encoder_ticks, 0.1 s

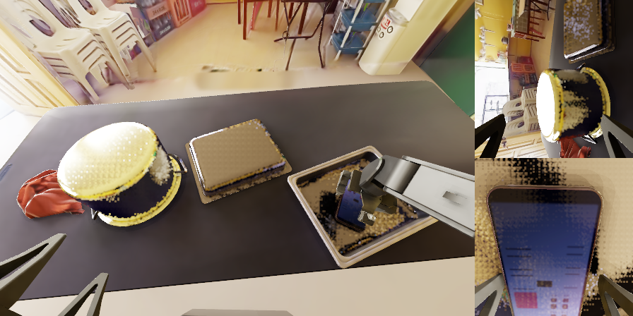R joints -65 29 112 -40 50 30 -44, 521 -362 27, 0 0 -100, 48 88 0, 93. L joints 52 -62 -104 134 -21 23 -66, 336 194 284, 91 -16 -39, -41 -16 -90, 94. Camera 322 -28 564, 55 3 -84, 0 -100 -3
1308,2379,3323,1593,2619,2384,1551,93,2643,1338,861,3577,1814,2307,1299,94

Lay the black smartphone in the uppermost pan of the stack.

1250,2435,3324,1455,2621,2462,1558,94,2643,1338,861,3577,1814,2307,1299,95
